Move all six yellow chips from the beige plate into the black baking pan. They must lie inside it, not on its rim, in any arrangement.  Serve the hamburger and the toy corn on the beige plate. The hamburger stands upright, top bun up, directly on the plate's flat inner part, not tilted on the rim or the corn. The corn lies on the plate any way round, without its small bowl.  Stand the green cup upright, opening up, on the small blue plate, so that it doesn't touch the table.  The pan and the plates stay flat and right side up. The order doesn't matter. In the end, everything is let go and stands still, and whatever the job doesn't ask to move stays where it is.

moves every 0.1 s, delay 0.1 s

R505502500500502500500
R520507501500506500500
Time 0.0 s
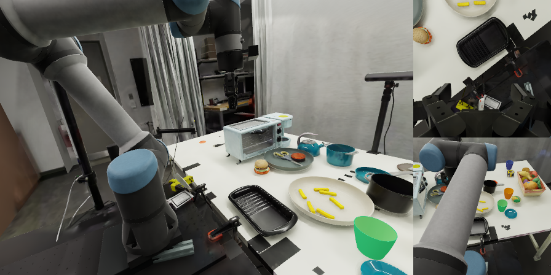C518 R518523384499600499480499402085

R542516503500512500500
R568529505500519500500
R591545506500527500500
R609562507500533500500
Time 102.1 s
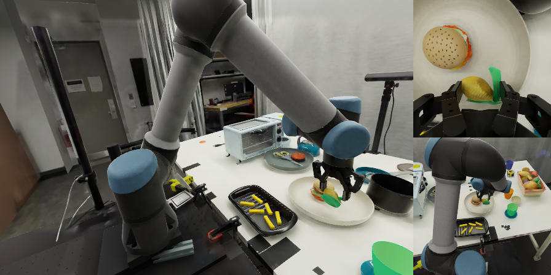C518 R592602369500600500551500414052

R498528502
R498527502
R498526501
R498521501
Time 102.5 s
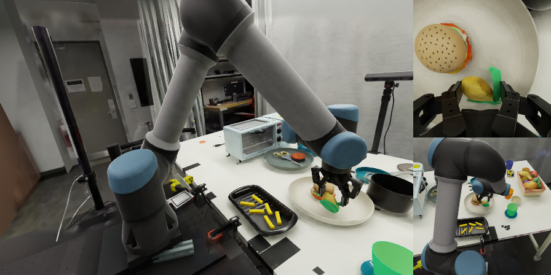C518 R592608369500600500551500414052

R498517501
R498512501
R498508501
R498506501500500500518
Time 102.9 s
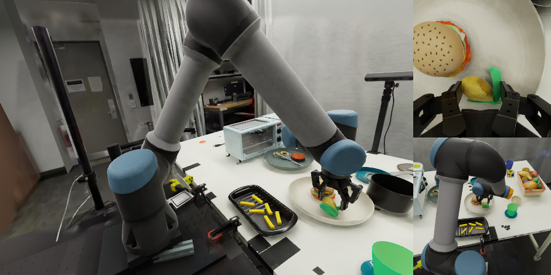C518 R592611369500600500551500414052

R498505501500500500518
R498504501500500500518
R498503501500500500518
R499495500500500501515
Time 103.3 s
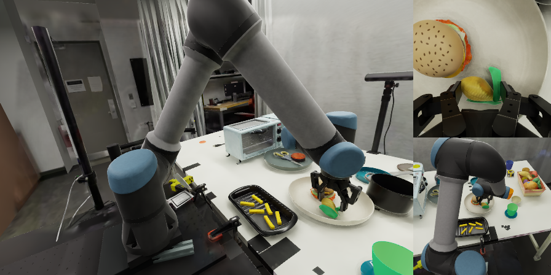C518 R591612369500600500551500414069

R499488500
R500482500
R501476500
R503473500
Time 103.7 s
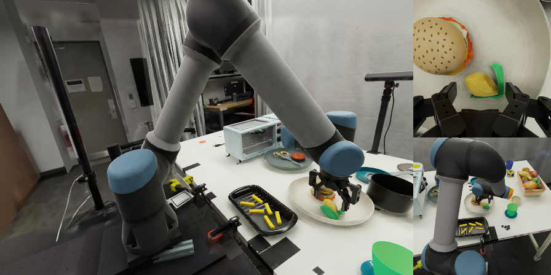C518 R590611370499600500551501414070

R503471499
R504470499500500499515
R504469499500500499515
R504469499500500499515
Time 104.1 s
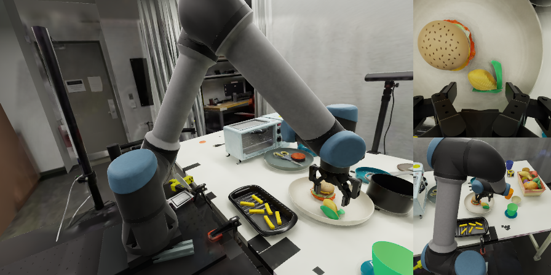C518 R590605370499600500551501414070

R504469499499500499515
R504469499
R503469499
R503475499
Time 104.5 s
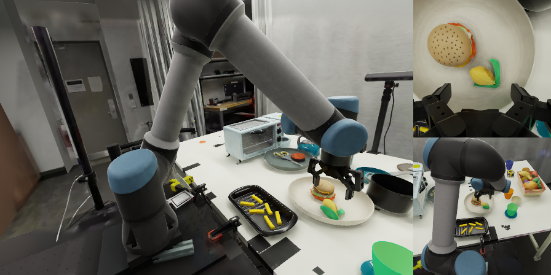C518 R590599370499600500551501414085

R503481499
R503486499
R503490499
R503493499
